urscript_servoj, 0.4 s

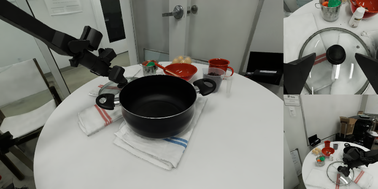R joints 16 151 106 -4 8 8, 605 149 83, 66 5 -75, 8 -100 1, 86. Camera 332 -360 351, 51 66 -55, 74 -66 -11
servoj([0.2802, 2.6344, 1.8491, -0.0658, 0.1414, 0.1442])
rq_move(0)

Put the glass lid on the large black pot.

servoj([0.2751, 2.6779, 1.8944, -0.0658, 0.1323, 0.1337])
rq_move(31)
